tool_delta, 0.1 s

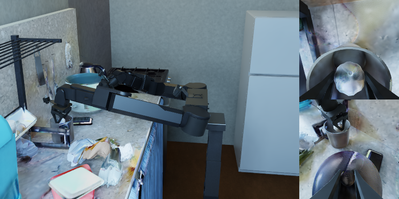R -290 633 1809, -71 52 -47, -56 -1 83, 23. L -464 712 1636, -23 97 7, 27 -1 96, 50. Base. Camera 822, 0 34 94, 100 0 0

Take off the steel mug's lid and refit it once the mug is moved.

R500500500500500500477 L500499513500500500457 B500500500
